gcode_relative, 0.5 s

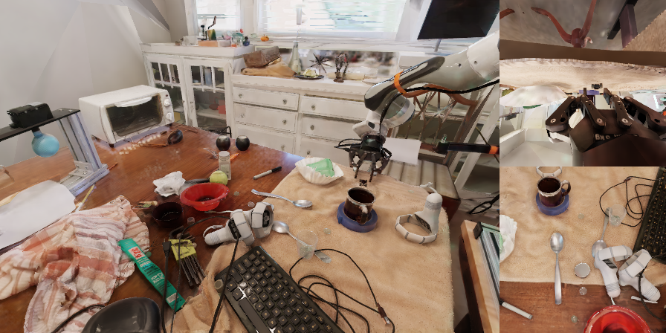R 412 -288 28, -5 87 -50, -100 -6 0, 41. Camera 381 537 512, 45 -73 -52, -85 -52 -1

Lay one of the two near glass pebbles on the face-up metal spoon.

G91 G1 X0.9 Y-0.6 Z-0.9 A0.0 B-0.4 C-0.4 S39.8
